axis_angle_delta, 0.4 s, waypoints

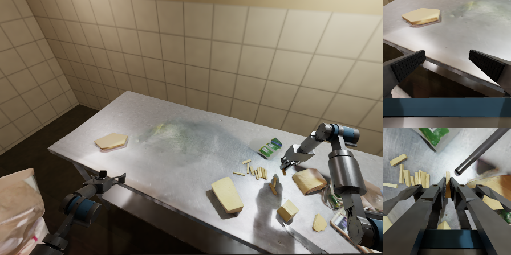R 596 -464 75, 25 -2 -97, -9 -100 0, 8. L 569 392 60, 73 0 -68, -1 -100 -2, 93. Base. Camera 51 1 863, 73 0 -68, 0 -100 -1

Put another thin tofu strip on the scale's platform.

right position: -0.4 -0.6 2.0; rotation: 0.00 -0.68 -0.73 0.4; gripper: 0.7
left position: 0.0 0.0 0.0; rotation: -0.02 -0.94 -0.33 0.1
base: 0.0 0.0 0.0
